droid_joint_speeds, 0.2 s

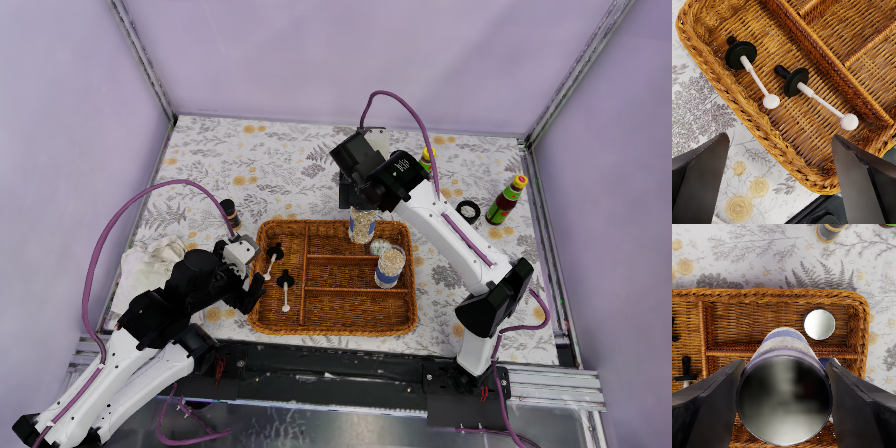R joints 47 106 117 -73 25 37, 318 -43 258, 61 4 -79, 6 -100 0, 59. L joints -35 26 35 -46 4 2, 156 195 160, 65 -50 -58, -61 -79 0, 76. Camera -156 2 990, 49 2 -87, 6 -100 2

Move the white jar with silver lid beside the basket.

[0.23, -0.17, -0.32, 0.07, 0.08, 0.20, 0.79, 0.00, 0.00, 0.00, 0.00, 0.00, 0.00, 0.10]
